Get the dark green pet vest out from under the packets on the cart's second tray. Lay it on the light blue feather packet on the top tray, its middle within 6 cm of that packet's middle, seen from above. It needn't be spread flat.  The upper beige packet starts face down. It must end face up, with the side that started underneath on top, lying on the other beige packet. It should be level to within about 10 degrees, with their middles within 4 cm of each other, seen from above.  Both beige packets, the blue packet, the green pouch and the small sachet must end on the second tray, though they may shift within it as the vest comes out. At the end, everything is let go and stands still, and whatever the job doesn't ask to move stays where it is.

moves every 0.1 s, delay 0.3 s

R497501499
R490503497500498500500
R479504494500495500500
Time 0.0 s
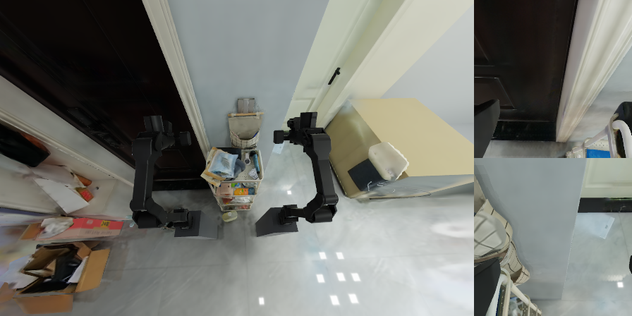C557 R566630372492567574600503508087 L424632367494568573600500508087

R469506491500493501500
R460509486500491501500
R453511479500488501500
R450512473500487501500
R448514468500486501500
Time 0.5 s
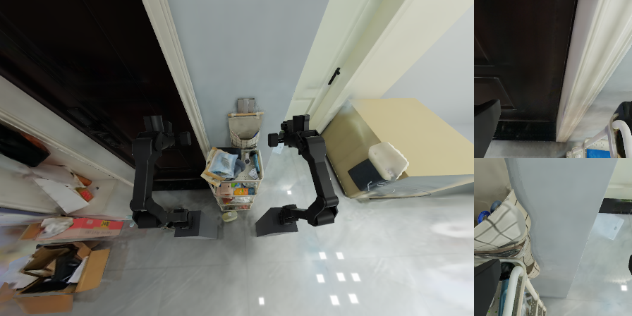C557 R556632369487567573599503516086 L424632367494569573600500508086

R447517463500485501500
R449518457501484502500
R453519452501483502500
R457519448500483502500
R463521447500483502500
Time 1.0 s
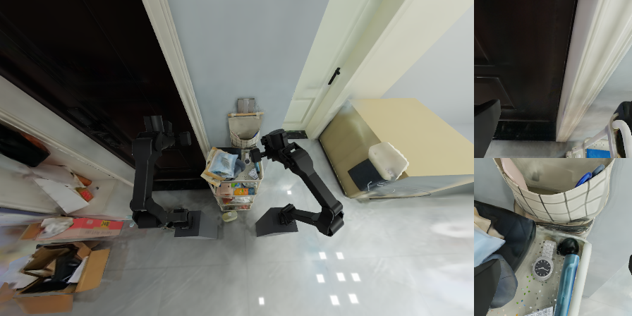C557 R533639356470567568593504537086 L424632367494569573600500508086

R469520446500483502500
R475520447500484502500
R481518449501485502500
R486518453500486503500
R490517459500487502500
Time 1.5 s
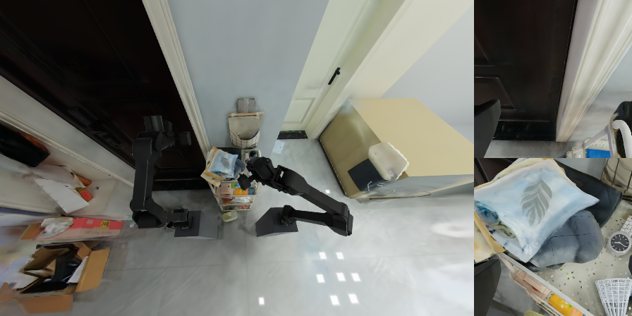C557 R511650327448565555576506565086 L424632367494569573600500508086

R493513465500489502500
R496511472500492502500
R498508480500494502500
R499505488500496501500
R500501496
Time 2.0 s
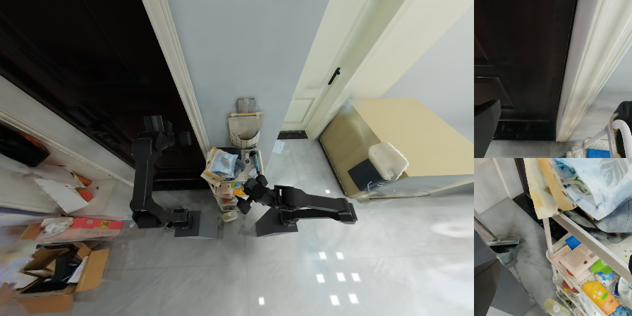C557 R506658306435563542560508580086 L424632367494569573600500508086

hold
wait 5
R498501500
R493504500499501501500
R486509501498502501500
R479514502498502500500
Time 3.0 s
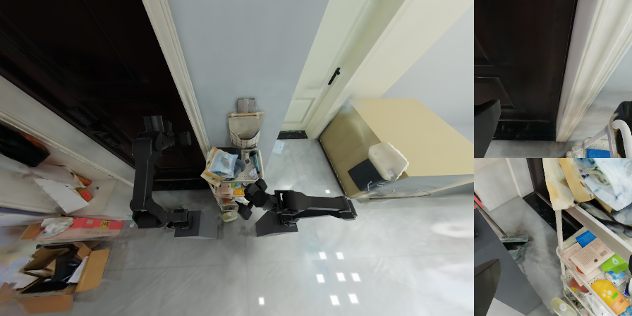C557 R505659301432562539556509582086 L424632367494569573600500508086

R473519503497503500500
R469525503497504500500
R467531503496504501500
R466538504496504501500
R467543504495505501500
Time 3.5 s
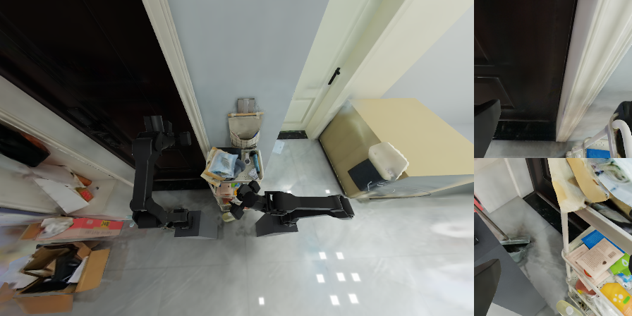C557 R496666302433563540559512580086 L424632367494569573600500508086

R469547504495506501500
R473551505495506501500
R477555505495506501500
R483557505495506501500
R489558504495506501500
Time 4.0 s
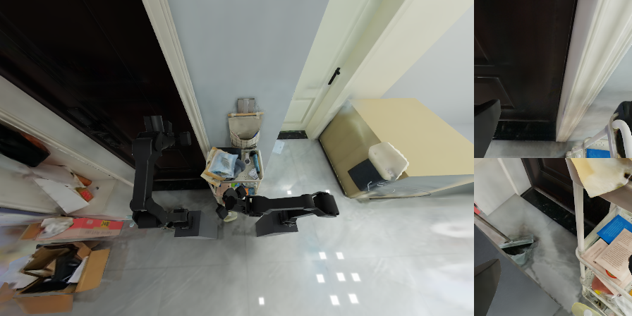C557 R480686304436565541565519573086 L424632367494569573600500508086

R495557504495506501500
R500556504495506501500
R505553504495506501500
R508549502495506501500
R511544501496505501500
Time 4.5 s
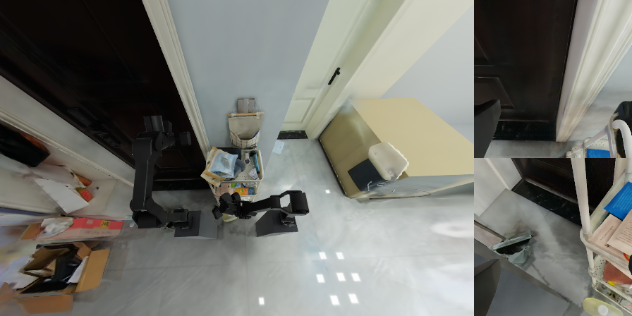C557 R474715306439567542572526564086 L424632367494569573600500508086

R513538502496505501500
R514533501497504501500
R513527501498503501500
R511521500498503501500
R509516500498503500500
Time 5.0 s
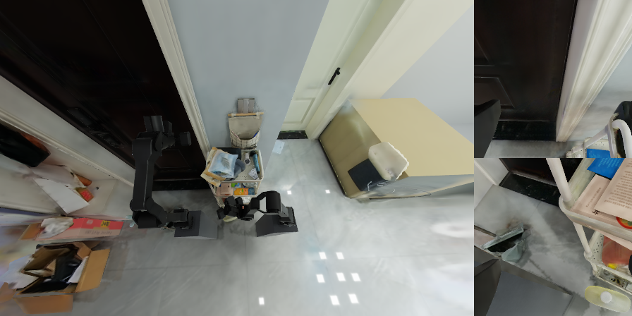C557 R479737307442569543577532555086 L424632367494569573600500508086

R506509500
R502503501
hold
hold
hold
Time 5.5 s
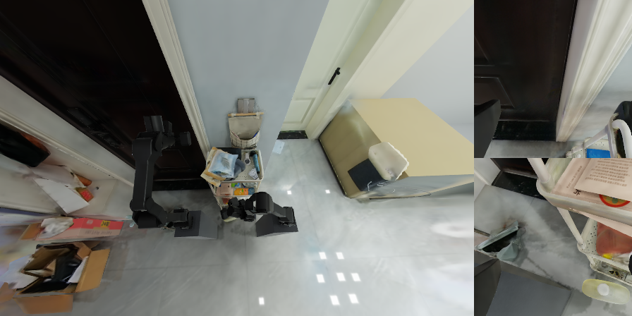C557 R484745308443570543579534550086 L424632367494569573600500508086

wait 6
L507502496499501499500
L524505485498505494500
L547511467496510489500
L563518448492514484500
L569525431488517482500
L566530416485519481500
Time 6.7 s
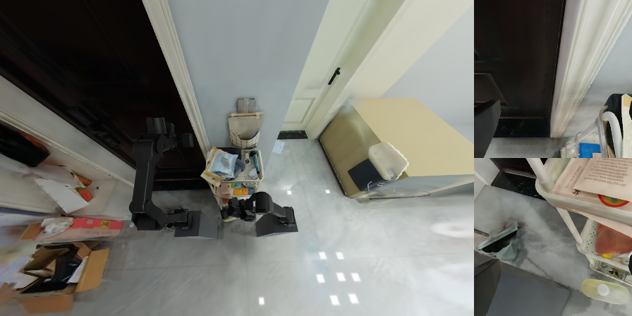C557 R484745308443570543579534550086 L431634363501570571600496503086

L555534405482520482500
L539539402478519484500
L523539406477518488500
L510538415478516491500
L501533430481513494500
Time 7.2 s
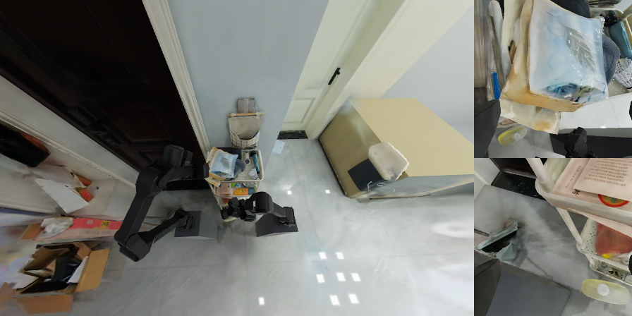C557 R484745308443570543580534550086 L461646323542578547591464480086

L495526448485510497500
L495515469491506499500
L498506488496502500500
L500502498
hold
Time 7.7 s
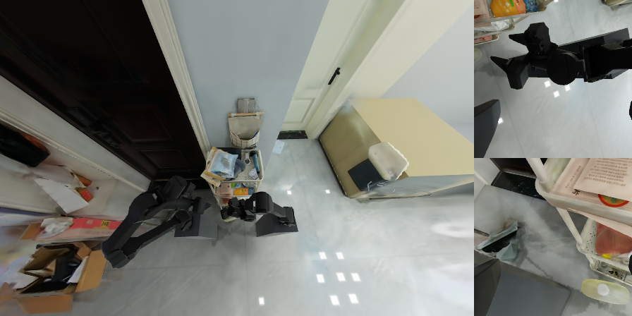C557 R484745308443570543580534550086 L464661287558581511580446475086

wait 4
R498503509500502499500
R493511535503507499500
R491521564505512498500
R496528581507514496500
R505528580506514495500
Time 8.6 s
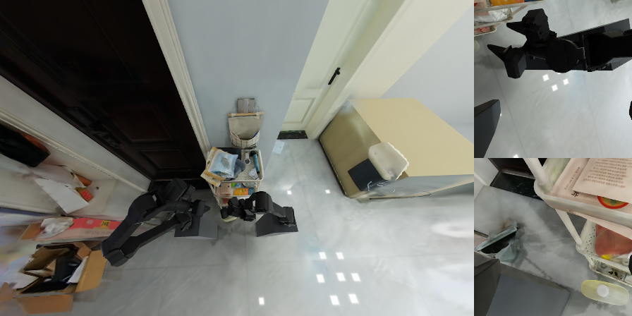C557 R483746311444570545581534549086 L464662286558581509580445475086

R508521555504510496500
R504510524502505499500
R501503504
hold
hold
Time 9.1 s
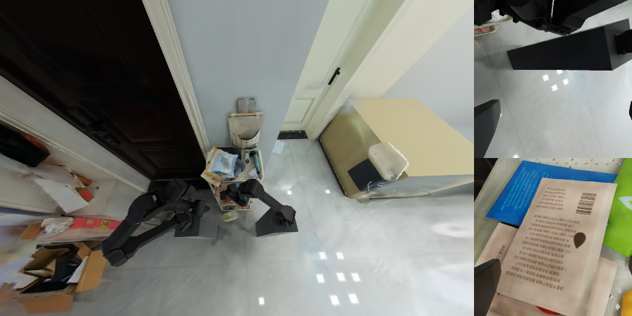C557 R483757342459568560591525534086 L464662286558581509580445475086

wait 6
R500502502498499495500
R500505505497498489500
R500505507497498486500
R500506505497497486500
R500505506497497487500
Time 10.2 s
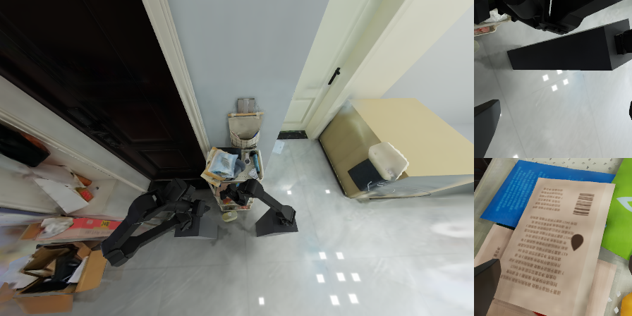C557 R484759343461570560592521534086 L464662286558581509580445475086

R500505506497498487500
R500506504499499492500
R499506503
R500507503
R499507503
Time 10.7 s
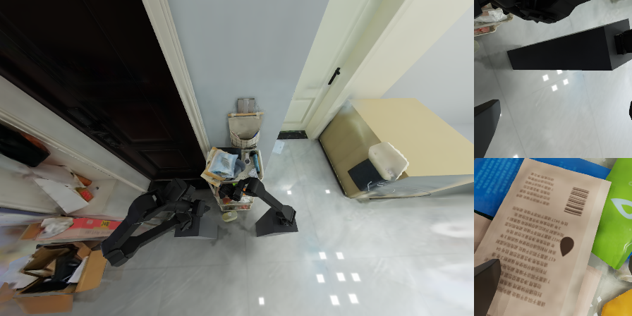C557 R484761345475580555593503537086 L464662286558581509580445475086

R500504502
R501502500
R505501500
R508501500
R507502500
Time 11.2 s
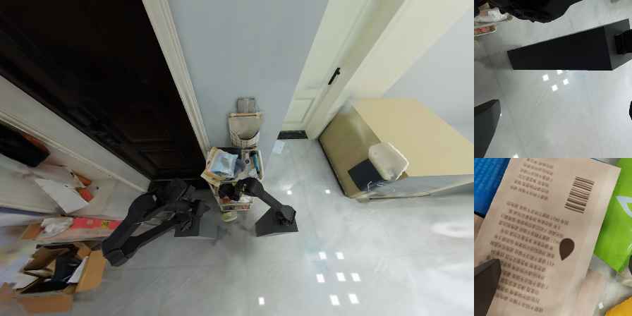C557 R484764347477580555593501537086 L464662286558581509580445475086

R506501500
R506501499
R507501500
R506501500
R505502499
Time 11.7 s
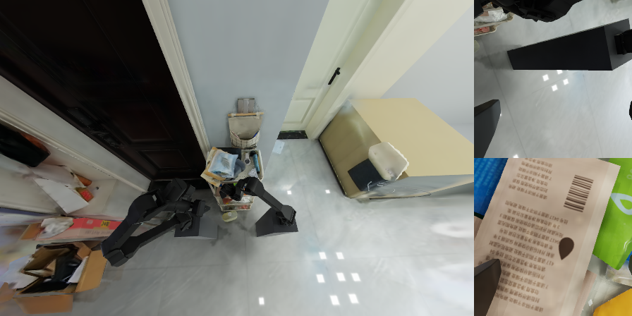C557 R486764347477580555593501537086 L464662286558581509580445475086

R504501499
R505501500
R506501500
R505501500
R506501500
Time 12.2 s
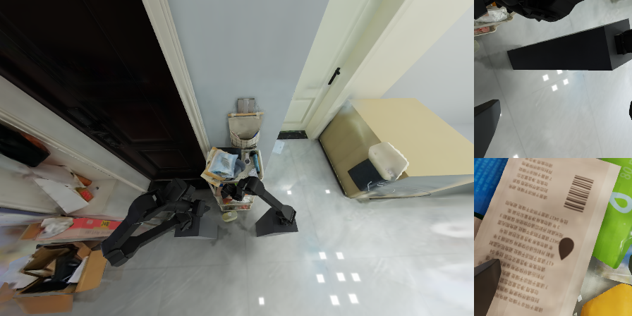C557 R488764347477580555593501537086 L464662286558581509580445475086

R506501500
R506501500
R505501500
R505501500
R503501499
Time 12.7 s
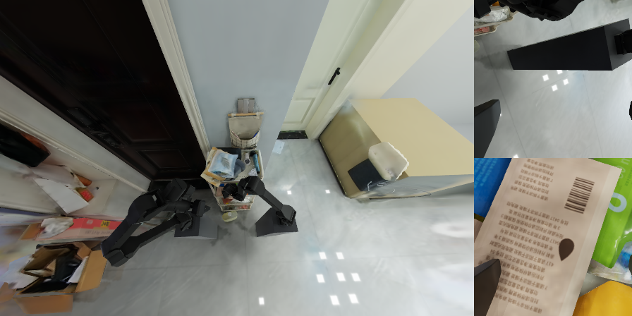C557 R491764347477580555593501537086 L464662286558581509580445475086

hold
hold
hold
hold
hold
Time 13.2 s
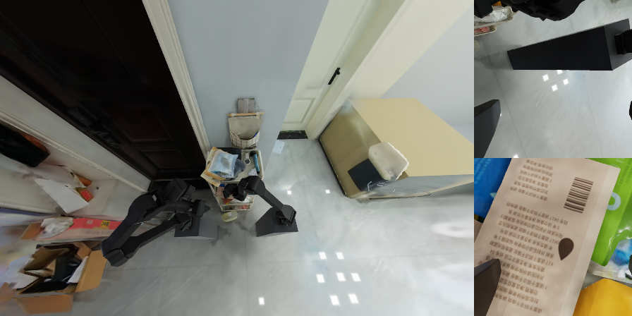C557 R492764347477580555593501537086 L464662286558581509580445475086

hold
R501496500
R501491499
R498494499499503502500
R494498500498506504500
R493501501498507504500
R493501501498506504500
R494501500498506503500
R495500500498506503500
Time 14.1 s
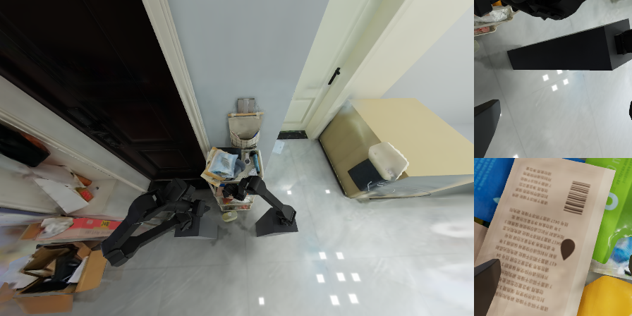C557 R491763347478581554594504533086 L464662286558581509580445475086

R494500501499505503500
R495501500499505503500
R494500500499505503500
R495500501499504503500
R495500501499504503500
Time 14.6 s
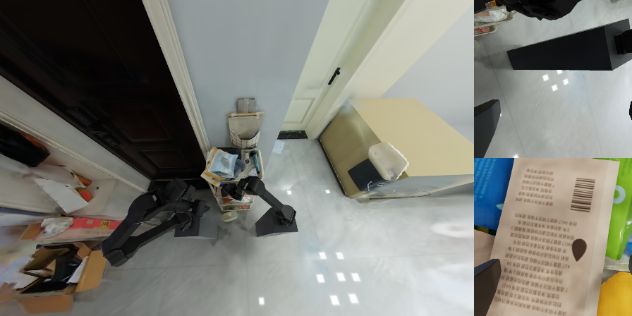C557 R489764347480582554597509524086 L464662286558581509580445475086

R495500501499504503500
R494500500499505503500
R495501500499505502500
R495501501499505503500
R495500501499504503500
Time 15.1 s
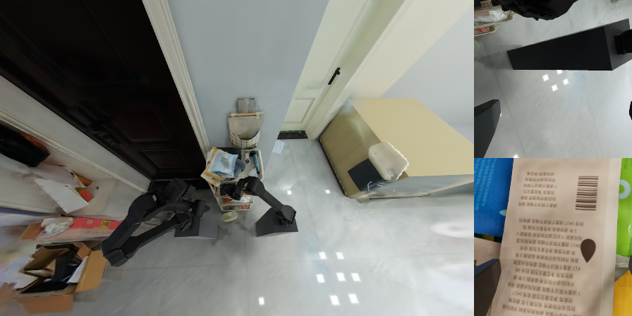C557 R487764347480582554598513516086 L464662286558581509580445475086

R497499501499502502500
R498499501
hold
hold
R498499500
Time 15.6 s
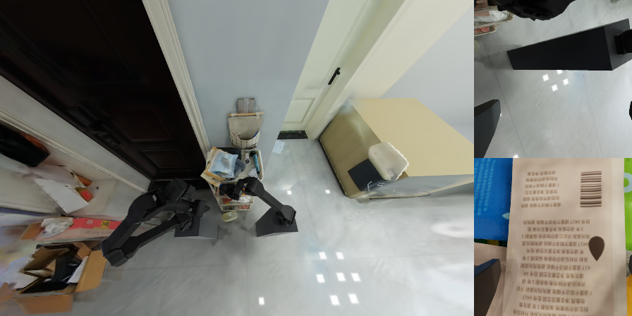C557 R486765347481583553598516510086 L464662286558581509580445475086

hold
R499499501
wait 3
R499501500
R499502502
R499503502
R500504501
R500504501
R499504502
R499504502
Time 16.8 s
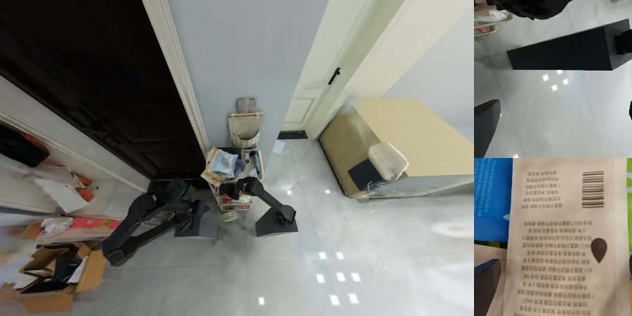C557 R486765347481582553598516509086 L464662286558581509580445475086

R500504502
R500504502
R499505503
R500505503500499500500
R501505502
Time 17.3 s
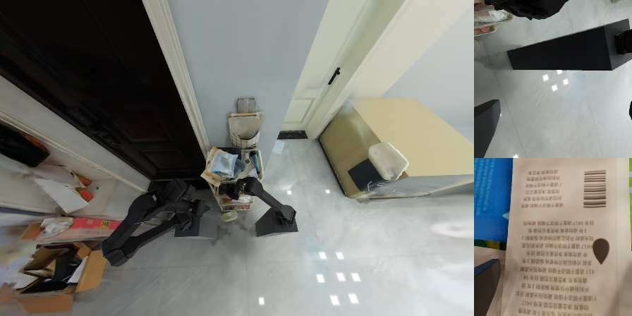C557 R485766348481582553598517509086 L464662286558581509580445475086

R502503502
R502501503
R502501502
R502501502
R501500503
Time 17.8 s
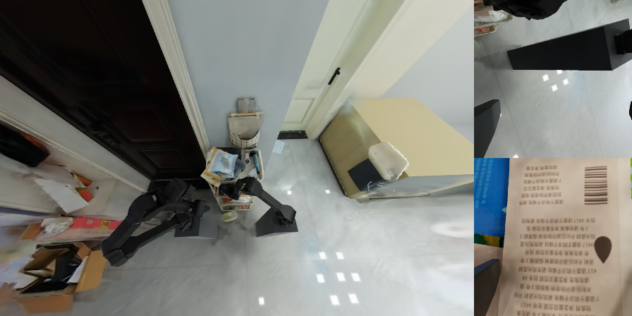C557 R484768348479583553598518511087 L464662286558581509580445475086

R501501502
R502501502
R502501503
R502501502
R502501502
R502501502
R502501502
R502501502
R502501502501501499495
R502501502501500499495
R501501502500501499492
R502501502500501500492
R502500503500501500492
R503502502500501499492
R503502502500500499495
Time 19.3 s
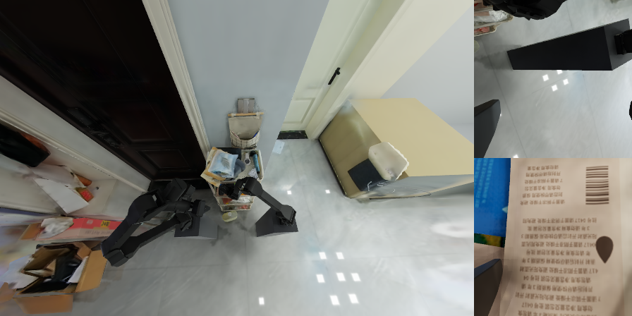C557 R484768348480583553598517511083 L464662286558581509580445475086

R502501502500500500495
R502501501500501499506
R502501502
R503502502
R503501502
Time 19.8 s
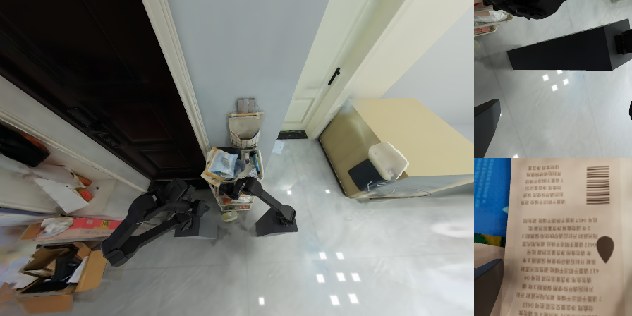C557 R484768348479583552598518511082 L464662286558581509580445475086

R502498501
R503495502
R502492502
R502492502
R499493503504498503500
R498495504506496505500
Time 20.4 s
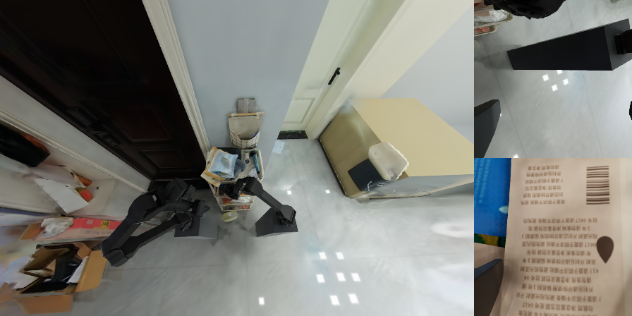C557 R485767348481583552598516510082 L464662286558581509580445475086

R497495505508495506500
R497495506508495506500
R497493506508495505500
R499490508509496505500
R500489508509497506500
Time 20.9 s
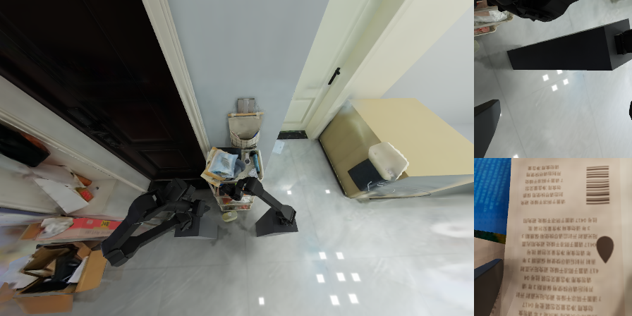C557 R484765347472579555596522518082 L464662286558581509580445475086

R500488508509497506500
R501486508510498506500
R502485509510498505500
R504484509510498505500
R505485508510498505500
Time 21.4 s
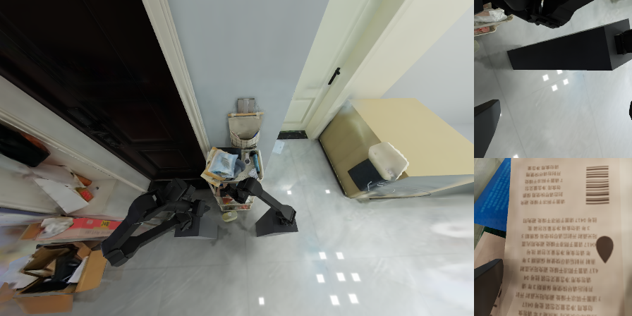C557 R482762347459569560591529530082 L464662286558581509580445475086

R504491507507500503500
R504497506503502500500
R503499505
R503500505
R503500505
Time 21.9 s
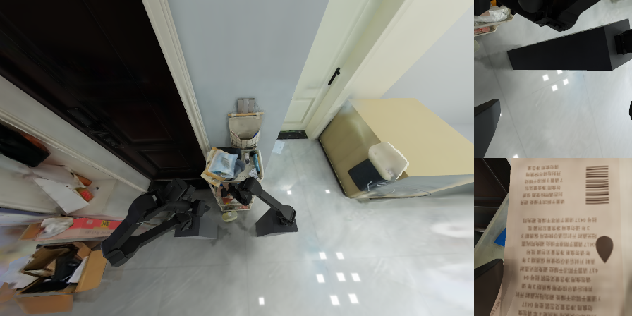C557 R482755349450556566586532539082 L464662286558581509580445475086

R504501504
R503500504
R504500505
R503500505
R504501504
R504500505
R504501505
R504501504
R503500504
R503500505
R502496499501500500500
R498485484502496501500
R494471461502490502500
R491459439502484504500
R497453428503481505500
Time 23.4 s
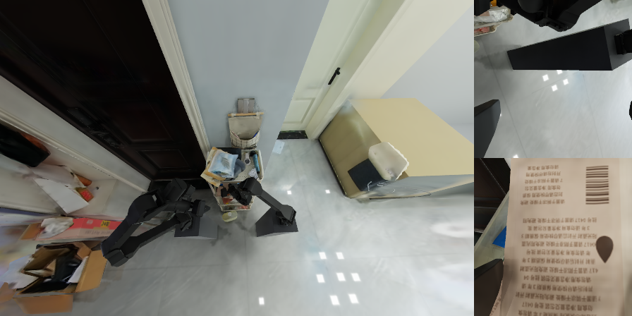C557 R482755349451556567587531539082 L464662286558581509580445475086

R506453426503480505500
R513456429502480505500
R518462440502482505500
R519472454501486504500
R513483473501491503500
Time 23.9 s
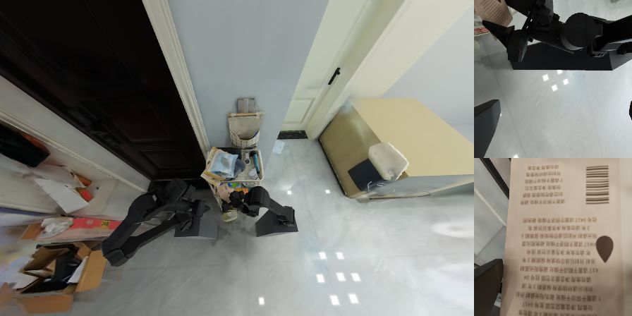C557 R482733318429548552569535563082 L464662286558581509580445475086

R506493489500496501500
R502498498
hold
hold
hold
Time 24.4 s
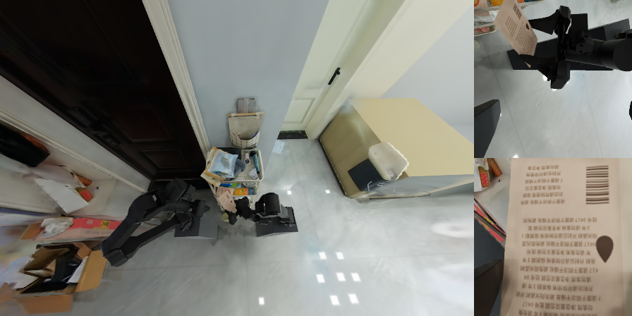C557 R488722302419543539555537575082 L464662286558581509580445475086

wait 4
R498498500501499500500
R494492497504495500500
R488483493507490501500
R484474491511485502500
R482466489514482503500
R484461486517480503500
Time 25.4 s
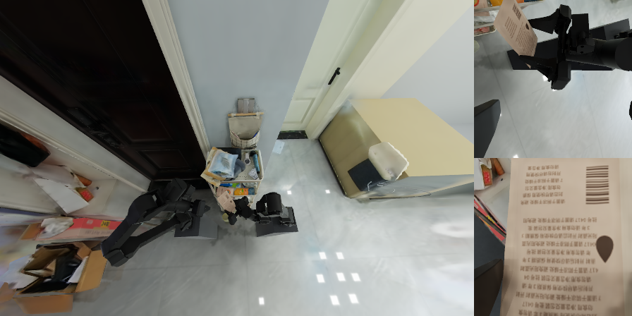C557 R486720301417542537552534578082 L464662286558581509580445475086

R485455485520480505500
R489454486521481506500
R492454486521482507500
R496457486521483507500
R499462488519486507500
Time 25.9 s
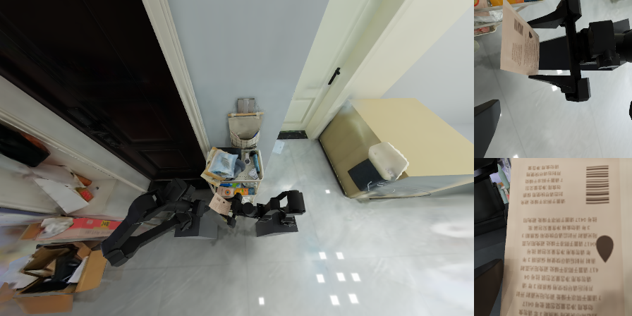C557 R479702295406529518522513597082 L464662286558581509580445475086

R501472491515490506500
R501483495509494504500
R501493498503498501500
R500497500
hold
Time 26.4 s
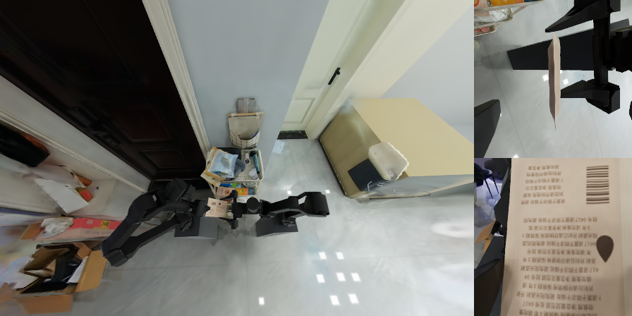C557 R477684289401516501498484599082 L464662286558581509580445475086

hold
hold
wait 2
R497496500 L500499500501500500460
R494492499 L500499500501500500460
R494491499 L500499500500500500464
